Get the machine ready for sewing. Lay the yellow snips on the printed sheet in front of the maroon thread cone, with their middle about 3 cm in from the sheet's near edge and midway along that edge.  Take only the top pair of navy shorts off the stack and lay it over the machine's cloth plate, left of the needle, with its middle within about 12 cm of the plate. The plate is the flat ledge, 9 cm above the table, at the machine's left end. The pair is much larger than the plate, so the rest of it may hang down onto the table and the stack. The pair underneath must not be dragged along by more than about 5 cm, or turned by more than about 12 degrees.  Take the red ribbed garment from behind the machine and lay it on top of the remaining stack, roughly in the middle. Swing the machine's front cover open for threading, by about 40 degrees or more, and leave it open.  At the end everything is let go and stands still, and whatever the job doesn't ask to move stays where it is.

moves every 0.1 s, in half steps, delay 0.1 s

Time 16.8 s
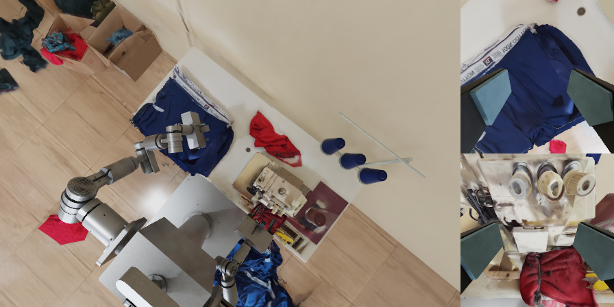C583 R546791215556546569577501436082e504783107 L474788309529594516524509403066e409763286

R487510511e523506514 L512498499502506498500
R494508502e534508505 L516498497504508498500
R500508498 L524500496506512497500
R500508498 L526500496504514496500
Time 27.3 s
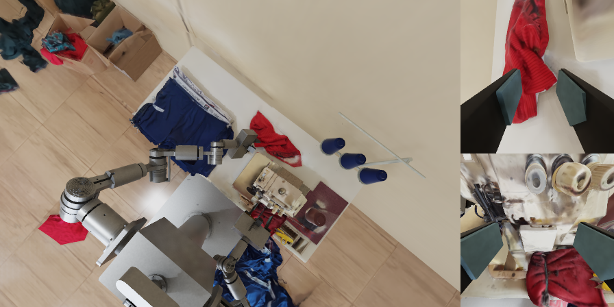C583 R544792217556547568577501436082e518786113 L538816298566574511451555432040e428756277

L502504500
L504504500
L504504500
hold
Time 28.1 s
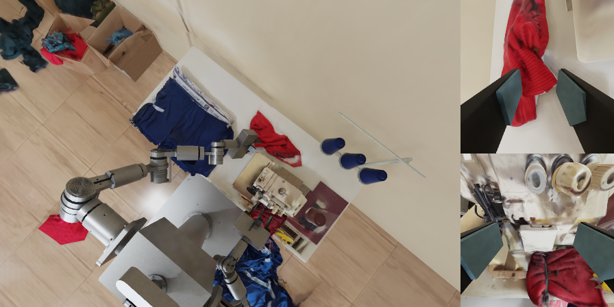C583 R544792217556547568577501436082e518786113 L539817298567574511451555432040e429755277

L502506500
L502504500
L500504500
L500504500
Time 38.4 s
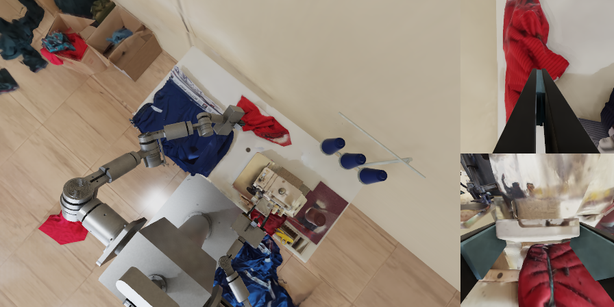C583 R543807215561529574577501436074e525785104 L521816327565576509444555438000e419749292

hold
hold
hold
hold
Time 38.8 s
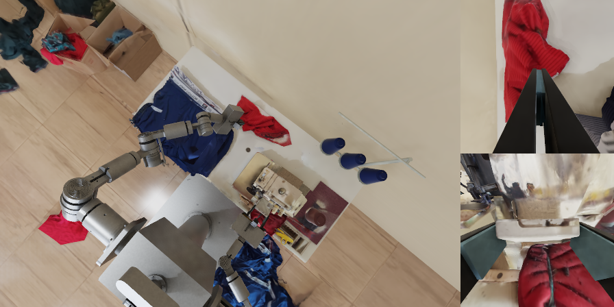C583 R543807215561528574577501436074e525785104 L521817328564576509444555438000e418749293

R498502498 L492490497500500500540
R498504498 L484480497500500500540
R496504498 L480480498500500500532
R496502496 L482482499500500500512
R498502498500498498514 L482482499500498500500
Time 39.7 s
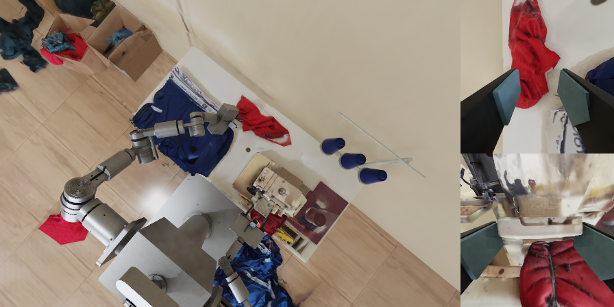C583 R542808215560528575578501437082e525785103 L514808326564576509445554436043e409752296

L482484497
L484486495496488504500
L481486492490478505500
L483486489490480505500
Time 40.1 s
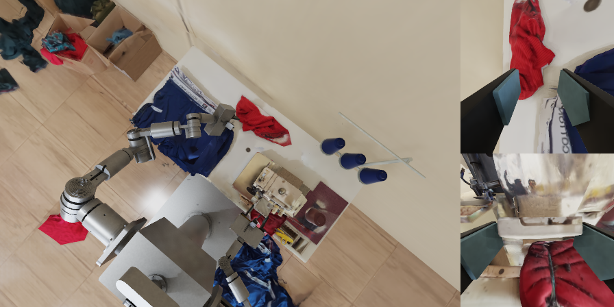C583 R542808215560528575578501437082e525785103 L509805324560579512451549428043e405754297

R498488498494500505500 L477484486489476507500
R496476496489500509500 L471480484487470509500
R496470496489502509500 L479484484490476505500
R496472498489502509500 L487486489492482503500
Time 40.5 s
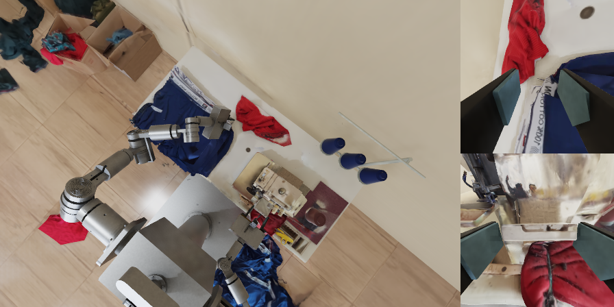C583 R541804214559535573578500437082e523785103 L504802322553583516463540416043e405755296

R496472498491500511500 L487490491494484503500
R496472498491500511500 L487490491494486503500
R498482498494500505500 L493492493496490504500
R505486492496500504495 L493494493496490504500
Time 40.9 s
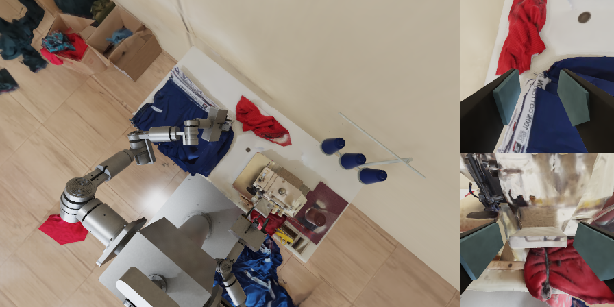C583 R541799214557543570578501437082e519785104 L501800320549586518470535411043e406755295

R513486485496500504495 L489492491494486503500
R517484485496500504494 L487490491494484503500
R517484483496500506494 L489492491494486503500
R511488489498500504494 L493494493494490502500
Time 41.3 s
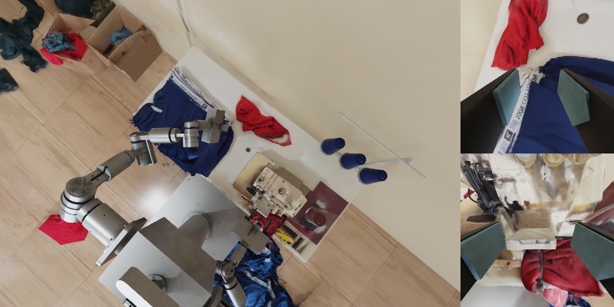C583 R544796211555548569578501437074e519785103 L498799318543588518480530407043e407756294

R513496489500500500494 L495496494496492502500
R519500484500500498494e500496478 L493496493496490504500
R524500482500500498494e502496474 L493496493496490504500
R524502480500502500494 L493496493496492502500
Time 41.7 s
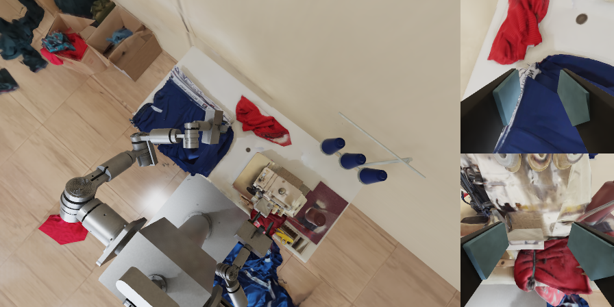C583 R547796208555548569578501437068e520785101 L496799317541590518485526405043e408756294

R524500482502500500494 L493496493496492502500
R522500482502500498495 L493496493496490502500
R522500482 L495496494496490502500
R521502484502502502500 L495498494496492502500
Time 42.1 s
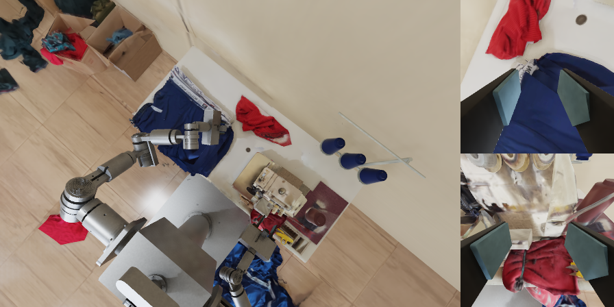C583 R551796204556547569578501437061e522784096 L495798316538591518491523403043e409756293

R523502484503504506500 L494498496498492502500
R523502484505504506500e496492476 L494498496498492502500
R521502484506504504500e494492473 L495498494496492502500
R522504480503506506500 L495498494496492502500
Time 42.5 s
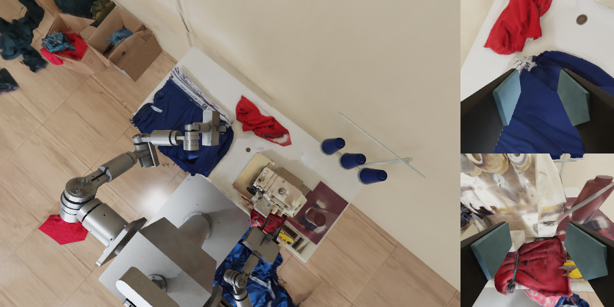C583 R557796201555547569576507435061e524782090 L493797315535592519498521402043e410756292

R524502482503504506500 L495498494496492502500
R523502484505504506500 L495498494498492502500
R523504484505504506500 L495498494498492502500
R515502489 L496500496
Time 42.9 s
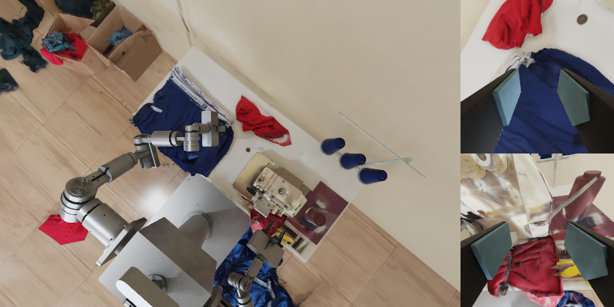C583 R561796198555547569573512433061e525781087 L492797314533593519503519402043e411756292

R515502487502504502500e493494485 L496500496498494500500
R519502486504504504500e491492481 L495500494498490500500
R524504482505504506500 L495500494498490500500
R524502482505504506500 L495500494500492500500
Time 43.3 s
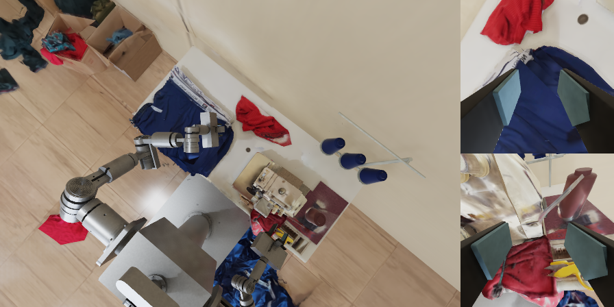C583 R565797195556546569571516432061e526779083 L491797313531593519508517402043e412757291

R524502482503504506500 L495500494500492500500
R523502484505506506500 L495500494498492500500
R523502484505506506500 L495500494498490500500
R524504482503504506500 L495500494498490500500
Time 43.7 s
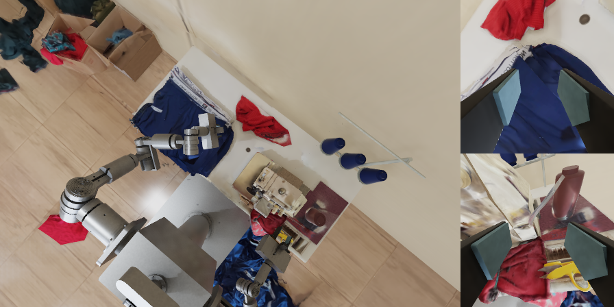C583 R570797191556547569568523430061e527777079 L489797312530593521515517403043e412758290

R515502489 L498500494
R515502489504502502500e493494487 L496500496500494500500
R519502486506504504500e493492483 L494500496500492500500
R524504480503506506500 L495502492498492502500
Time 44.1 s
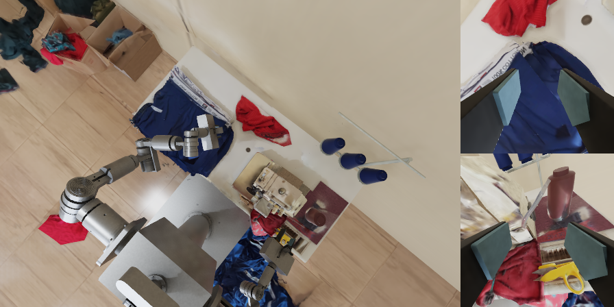C583 R573797189555546569566527430061e528775076 L488797311529593522520516403043e412759288

R524502482503504506500 L495502492498490502500
R523502484505504506500 L497502494500490500500
R523502484505504506500 L495502494500492500500
R524502482503504506500 L495500492498492500500
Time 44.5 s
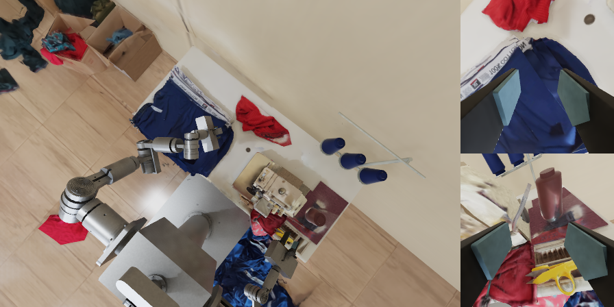C583 R578798185555546569562533429061e529773072 L487797310527594523527516405043e413760287

R524502482503506506500 L495500492498490500500
R515502489e495496492 L496502496
R504502496520516524500 L493506489498488500500
R500502500540532547500 L485508483498476500500
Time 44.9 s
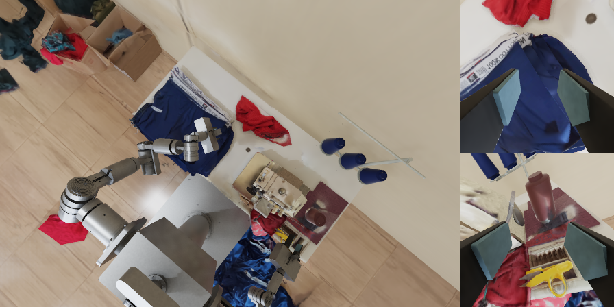C583 R582798182555546569553545428061e527772071 L485797308524594524535514408043e414762284

R500502498536532545500 L486508481498476500500
R500500498536532545500 L488508479496478502500
R500500500542536552500 L486508479496474502500
R500500500538532547500 L488508481496476500500
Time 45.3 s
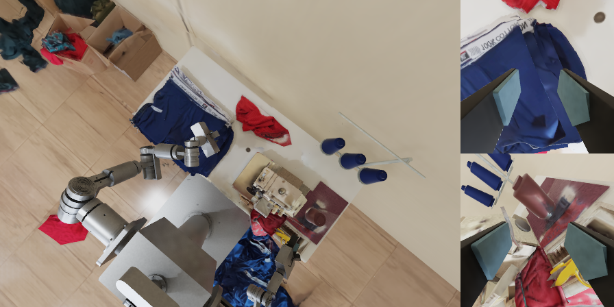C583 R582799182555547569511578438061e515775075 L482799304519595526552513416043e415765280

R500498500538532547500 L488510481496478500500
R500500500542536552500 L486510479498474502500
R500500500536532545500 L486510479498476502500e500504494
R500500500536532545500 L486510479496478500500e498504498
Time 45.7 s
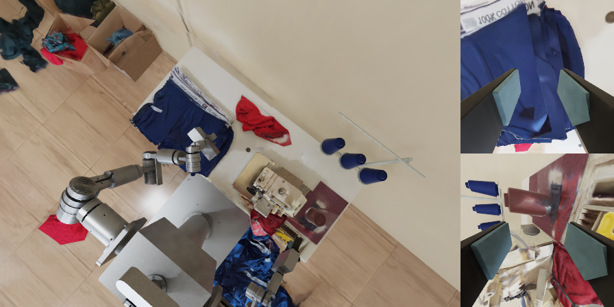C583 R582799182555547569469588465061e504777082 L479801299514595527567511426043e417767275

R500498500542536552500 L483508485498476500500
R500500500538532547500 L485510483498476502500
R500500500544538554500 L495506488498488500500
R500500500555546567500e463500539 L500502496e495496514
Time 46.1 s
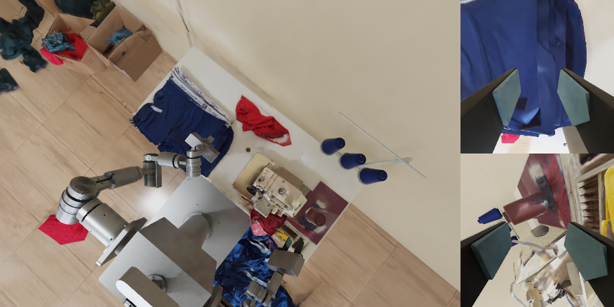C583 R582800182555547569436577499061e498778087 L476803297509596527576511436043e417768273

R502502498536522555500e535508485 Le494492520
R506506495511494537500 L500498504
R511504493506484529500
R510504495508484529500
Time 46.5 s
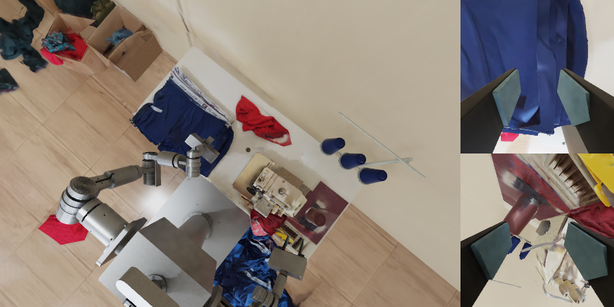C583 R581801182543551574413544520061e505779086 L476803297509596527577511437043e416767275

R511506493506486531500
R511506491506486531500
R511506491506484531500e611460441
R513508491506484531500e609452447 Le497494512
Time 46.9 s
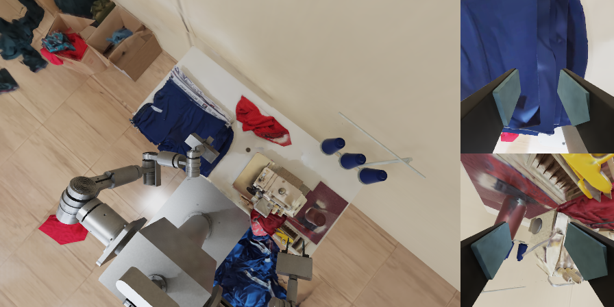C583 R582802181518555582402517510061e529775074 L476803297509596527577511437043e416767275

R511508491504484526500 Le497494514
R507506493504484524500
R502506494495476512500
R502504496488468497500
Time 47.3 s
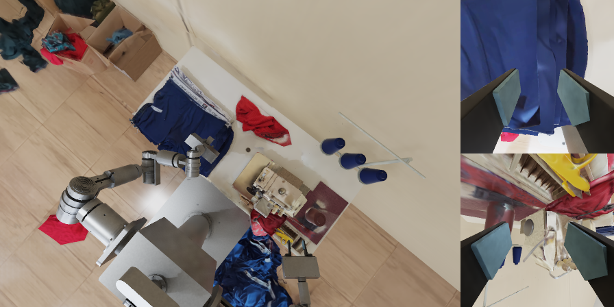C583 R582804179499555584400500498061e546767068 L476803297509596527577511437043e416767276

R500502498489466493500
R498504498487466493500
R496502498487466493500
R498500500489468491500
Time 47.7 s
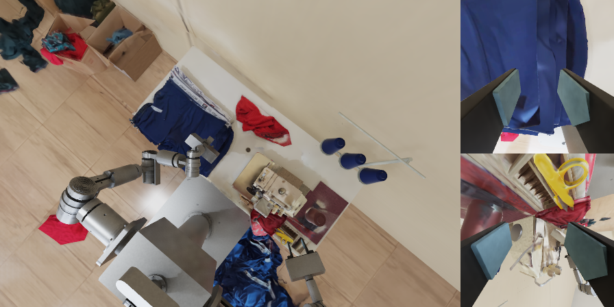C583 R581805179478564574405503469061e562762072 L476803297509596527577510437043e416767276

R500500500494482496500
R498500502494484498500
R496504500492476495500
R500502500494478496500
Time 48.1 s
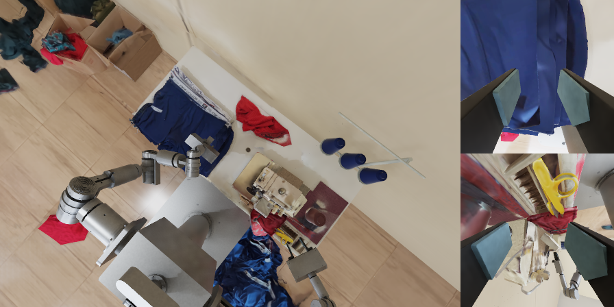C583 R580806178469569565412504453061e570760077 L476803297509596527577510437043e416767276

R498500500492482495500
R498500500492482495500
R498500502494480496500
R498502502496486498500
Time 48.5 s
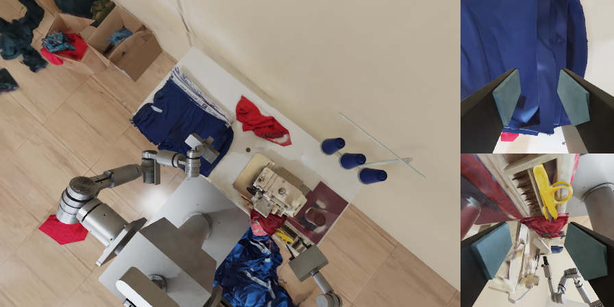C583 R579807178463573557418504443061e574759082 L476803297509596527577510437043e416767276

R498500502494486498500
R496502498492482495500
R498502502494480496500
R498502502496484498500
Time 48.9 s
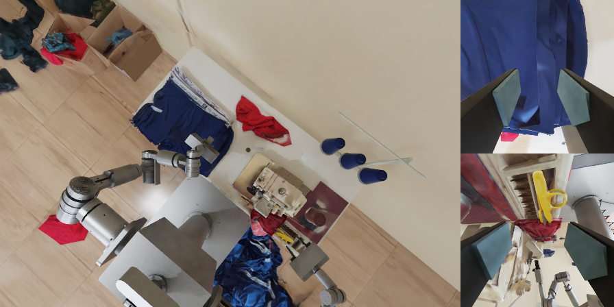C583 R579807177458577549426503433061e578758087 L476803296509596527577510437043e416767276

R498500502494484498500
R498502500492482497500
R498500502494482496500
R498500500496486496500
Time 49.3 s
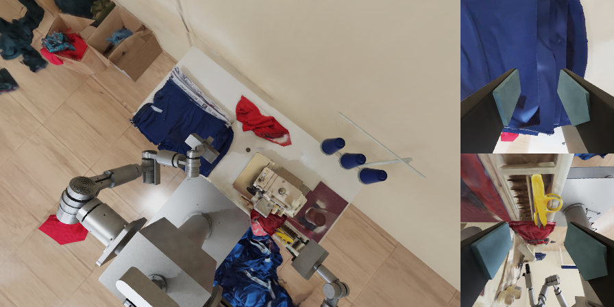C583 R578808177454580539435500424061e582757093 L476803297509596527577510437043e416767276

R498500502498494498500
hold
hold
hold
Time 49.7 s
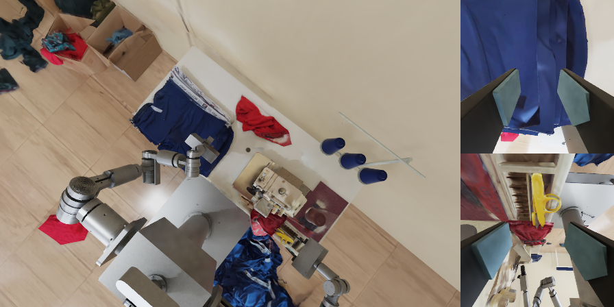C583 R578808177454581536439500421061e583757096 L476803297509596527577510437043e416767277

hold
R494508505500498500495 L500508504
R485514511500498500495 L501516508500498500500
R481516512500498502494 L499522510500496502500
R487512507500500502494 L499514508
R487512509500500500494 L499514508500498500500
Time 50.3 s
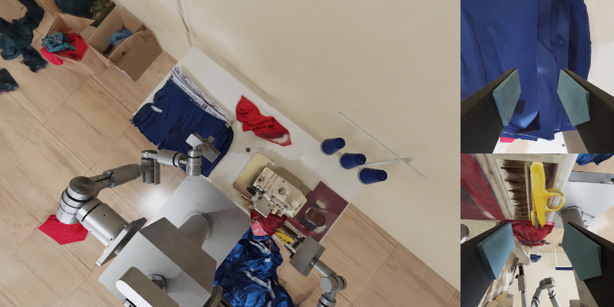C583 R575811179453581536440500420053e582759098 L477806298508596527577511438043e415767277

R483516511500498500495 L501518508500496498500
R483516511 L499520508
R485514509 L499516508
R485512509 L499514508500498502500
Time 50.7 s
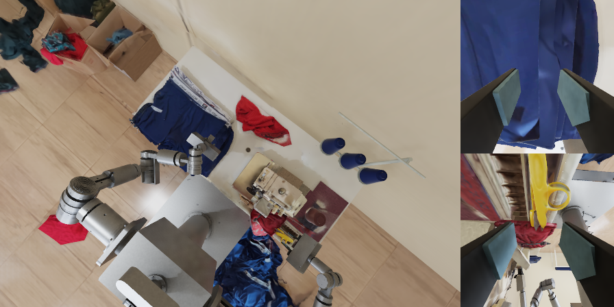C583 R572813181453581535440500420049e581760099 L477809300509596527579510439043e414768277

R487510507 L499514508
R489510507 L502512506500498500500
R489510507 L500510506
R492508505 L500508506
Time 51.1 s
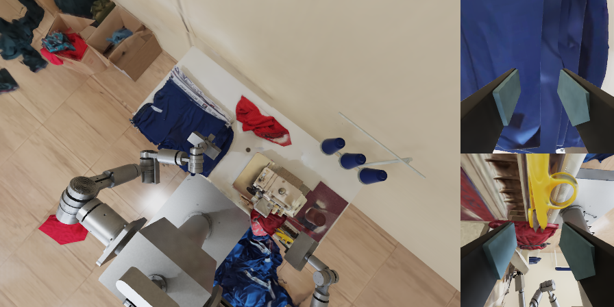C583 R570816182453581535440500420049e579762100 L477812301508596527579510440043e414768277

R492508503 L500510504500498500500
R496504502 L500506502
R496504502
R496506504
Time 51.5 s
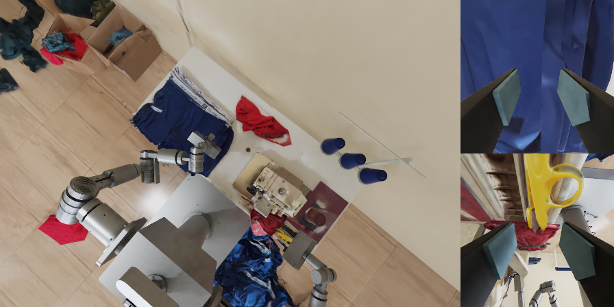C583 R569817183453581535440500420049e579762100 L477813302508596527580510441043e413768277

R496508504
R498506502
R498506502
R498506502
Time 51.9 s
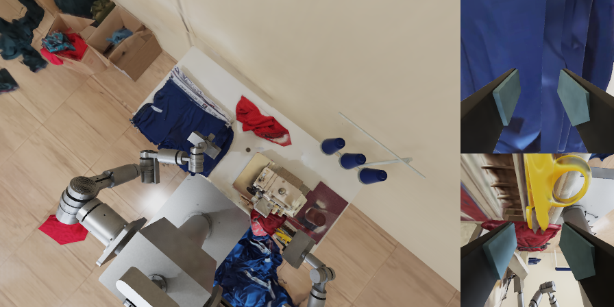C583 R568818184452581535440500420049e578763101 L477813302508596527580510441043e413768277

R496504502
R496504502
R498504502
R498504502
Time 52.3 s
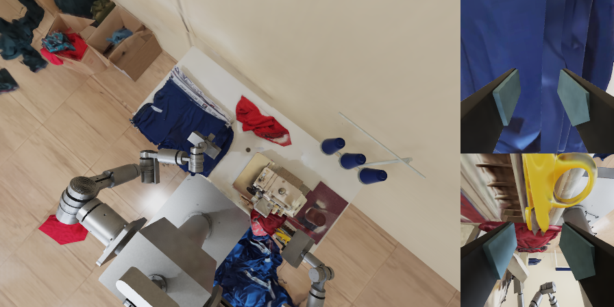C583 R567819184452581535440500420049e578763101 L477813302508596527580510441043e413768277

R498504500
R498504500
R498504502
R498504502
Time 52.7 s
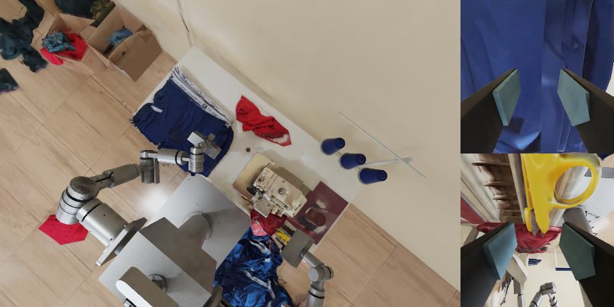C583 R567820185452581535440500420049e578764101 L477813302508596527580510441043e413768277

R498504502
R498504502
R498504502
hold
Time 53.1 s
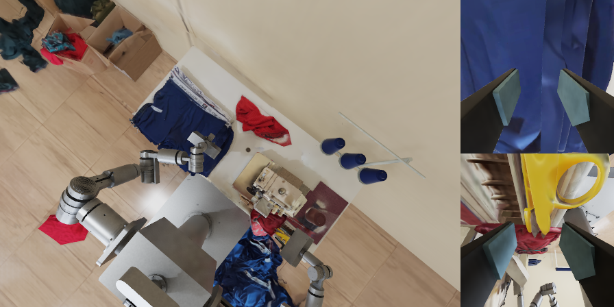C583 R567821185452581535440500420049e577764101 L477813302508596527580510441043e413768277

hold
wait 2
R500504500 L500502500
R500506500 L500504500
R500504500 L500504500
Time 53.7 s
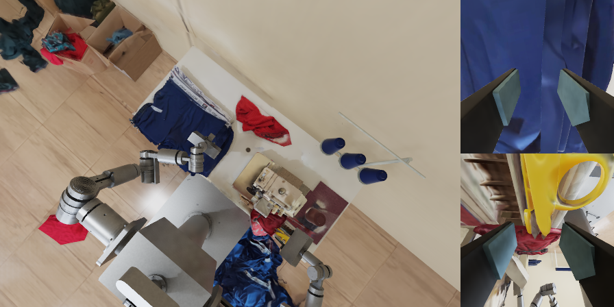C583 R567821185452581535440500420049e577764101 L477813302508596527580510441043e413768277

hold
R500504500 L500504500
R500504500 L500506500
R500504500 L500506500
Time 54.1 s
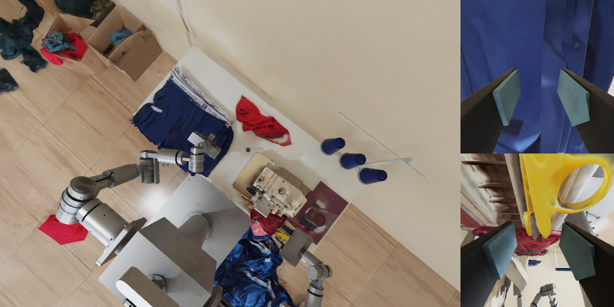C583 R567822185452581535440500420049e577765102 L477814302508596527580510441043e413768277

R500506500 L500504500
R500506500 L500504500
R500504500 L500506500
R500504500 L500506500
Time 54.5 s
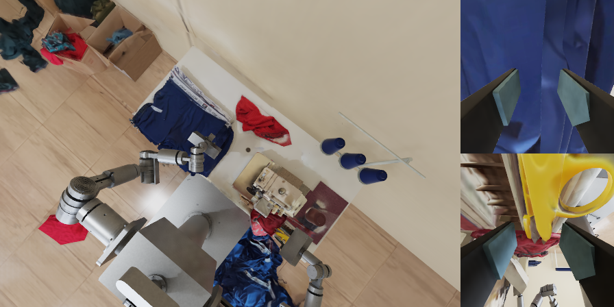C583 R567823185452581535440500420049e577765102 L477815302508596527580510441043e413769277

L500504500
L498504500
L500506500
L500506498
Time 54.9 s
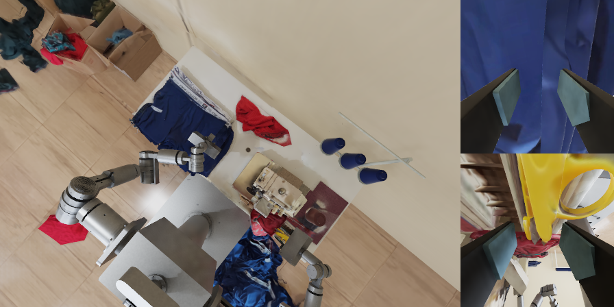C583 R567824185452581535440500420049e576765102 L477816302508596527580510441043e412769276

L500504498
L500500500
hold
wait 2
R500500500500500500495 L500502500500500500486
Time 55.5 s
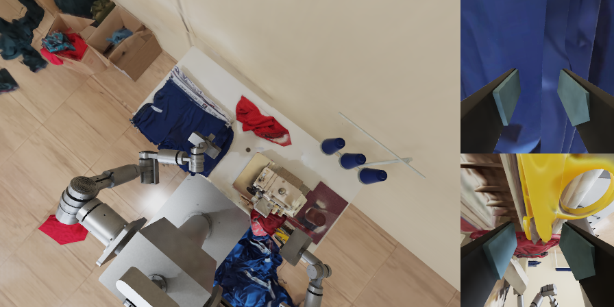C583 R567824185452581535440500420049e576765102 L477816302508596527580510441043e412769276

R500500500500500500495 L500502500500500500486
R500500500500500500494 L500502500500500500479
R500500500500500500494 L500502500500500500483
R500500500500500500494 L500502500500500500477
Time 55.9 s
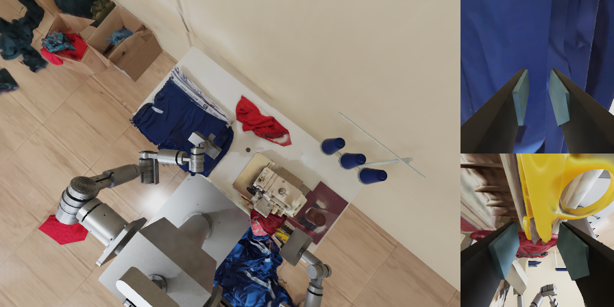C583 R567824185452581535440500420042e576765102 L478816302509596528580510441021e412769276

R500500500500500500494 L500502500500500500482
R500500500500500500494 L498502500500500502492
R500500500500500500494 L498502500500500502492
R500500500500500500494 L498502500500500500492
